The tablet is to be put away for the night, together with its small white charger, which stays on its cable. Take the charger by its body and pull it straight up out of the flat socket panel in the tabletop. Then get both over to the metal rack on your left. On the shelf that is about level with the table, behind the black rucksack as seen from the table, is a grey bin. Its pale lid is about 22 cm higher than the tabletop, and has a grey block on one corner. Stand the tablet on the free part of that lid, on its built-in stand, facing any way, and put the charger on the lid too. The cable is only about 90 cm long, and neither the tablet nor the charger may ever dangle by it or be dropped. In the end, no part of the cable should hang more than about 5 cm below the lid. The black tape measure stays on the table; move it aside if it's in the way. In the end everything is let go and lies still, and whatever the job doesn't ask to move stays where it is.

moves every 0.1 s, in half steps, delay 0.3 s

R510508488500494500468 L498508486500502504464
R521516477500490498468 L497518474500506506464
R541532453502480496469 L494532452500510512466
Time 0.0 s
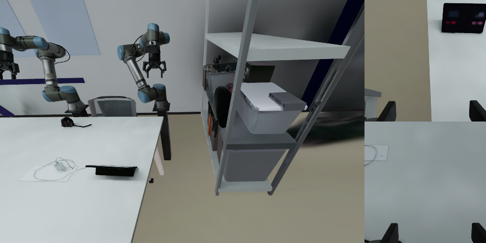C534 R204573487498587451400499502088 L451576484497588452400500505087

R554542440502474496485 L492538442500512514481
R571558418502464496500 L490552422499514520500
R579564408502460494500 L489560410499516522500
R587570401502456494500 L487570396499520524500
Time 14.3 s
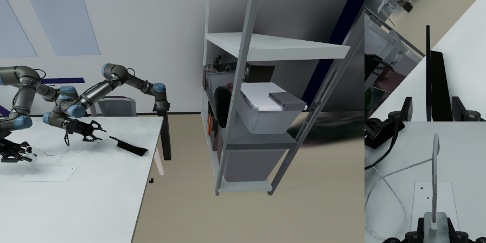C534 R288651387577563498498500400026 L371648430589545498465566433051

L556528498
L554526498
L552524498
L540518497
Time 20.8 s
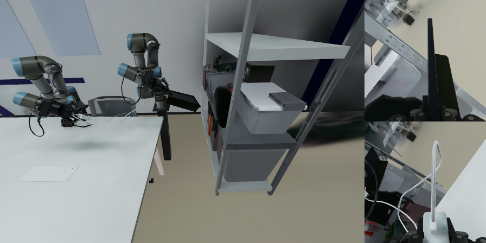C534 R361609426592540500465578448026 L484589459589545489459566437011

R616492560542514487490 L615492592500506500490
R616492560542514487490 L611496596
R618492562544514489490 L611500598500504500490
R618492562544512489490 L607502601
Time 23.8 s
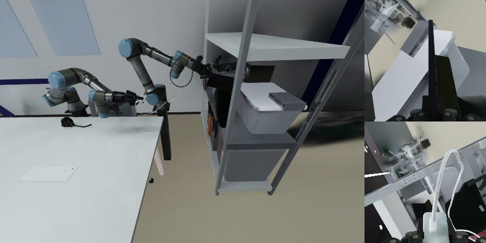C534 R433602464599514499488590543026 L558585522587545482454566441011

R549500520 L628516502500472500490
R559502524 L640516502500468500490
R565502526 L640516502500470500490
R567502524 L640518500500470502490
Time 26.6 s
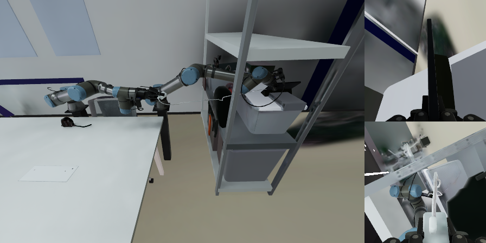C534 R465602476599514499488590543026 L673602512576545546507566425011

L500508502
L500508502
L500508502
L500508502
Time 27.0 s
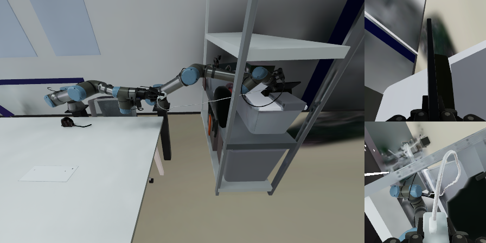C534 R465602476599514499488590543026 L673602512576545546507566425011

L500508502
L500508502
L500508502
L500508502
L500504500500500502540
L502502498500500502540
L500500496500500502540
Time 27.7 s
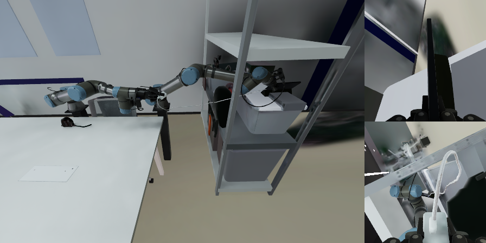C534 R465602476599514499488590543026 L673602512576545546507566425011

L496496496500500500540
L480494491500502500528
L464490489500504500516
L437480480500510500505
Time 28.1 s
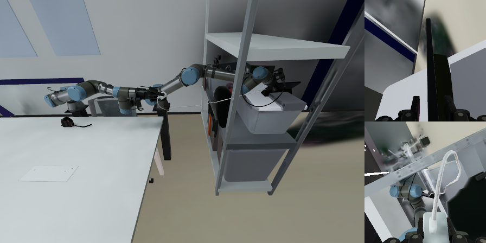C534 R465602476599514499488590543026 L674602512576545546507566425039

L419476475500514500500
L397474477500518500500
L391474481500518500500
L374482502500520500500
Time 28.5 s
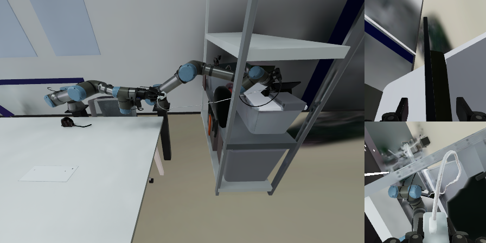C534 R465602476599514499488590543026 L666601509578546544504566425062

L365486520500520500500
L355490535500522500500
L357488538500520500500
L357490540500522500500
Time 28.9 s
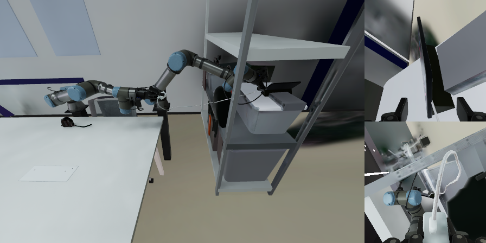C534 R465602476599514499488590543026 L645598507582546534495566425062

L357492540500520500500
L355490535500522502500
L355486531502522506500
L353478517505528516500
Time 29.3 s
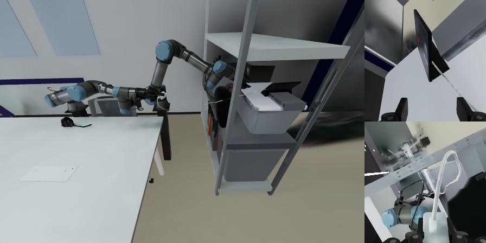C534 R465602476599514499488590543026 L619596514586546523484566426062

L354474505507530526500
L354464483511534540500
L359458472514534548500
L361454458516540555500
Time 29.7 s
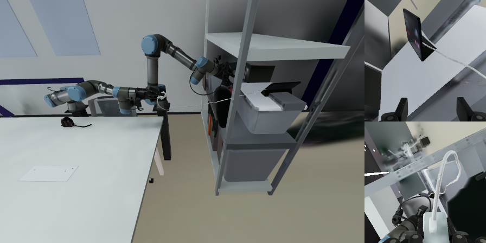C534 R465602476599514499488590543026 L593594518585551510469566431062

L361456454514542556500
L357462451512546556500
L355466451510548556500
L355474451504550554500
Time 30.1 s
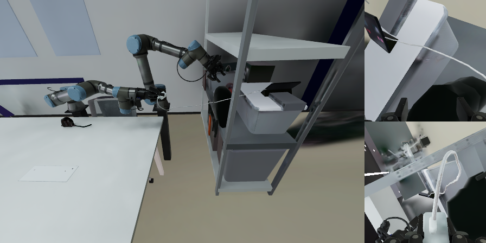C534 R465602476599514499488590543026 L567587513566575498435556448062

L355478451500552554500
L353488451496554554500
L353492451494554554500
L353502451488554552500
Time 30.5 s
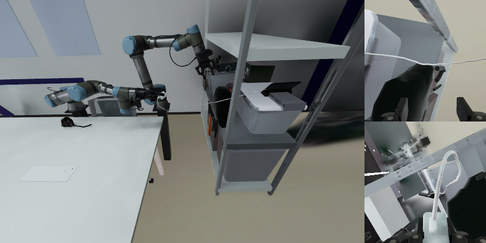C534 R465602476599514499488590543026 L541581504533593487408529475062

L353506451484554552500
L355514453478554549500
L357518453476552549500
L369524458477546543500
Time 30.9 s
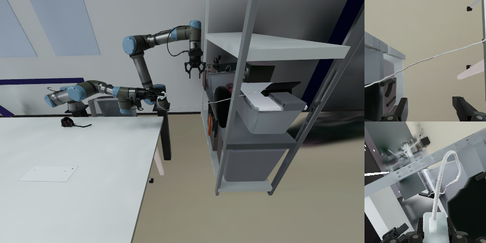C534 R465602476599514499488590543026 L514581495494597478400496508062

L381526462477540539500
L405522469481532531500
L421518475483528527500
L445512482489520520500
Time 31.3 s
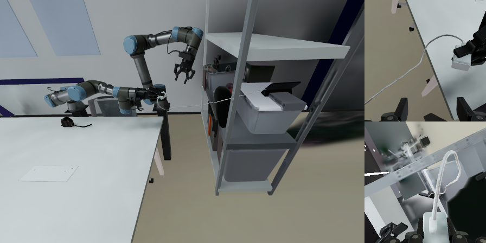C534 R465602476599514499488590543026 L489584487458586472413471541062

L458510489492514516500
L478506493496506508500
L490504498
hold
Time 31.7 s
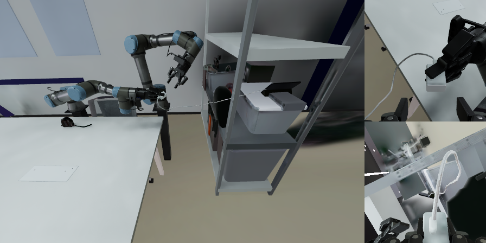C534 R465602476599514499488590543026 L476587483441575472427463557062

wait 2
L488510498
L478520495500498498500
L464536491
L460544489
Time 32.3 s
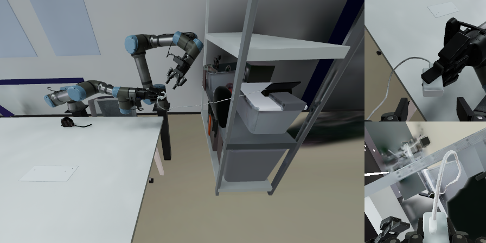C534 R465602476599514499488590543026 L474588482438574472429462559062

L458548485
L462544485
L470534487
L478524489
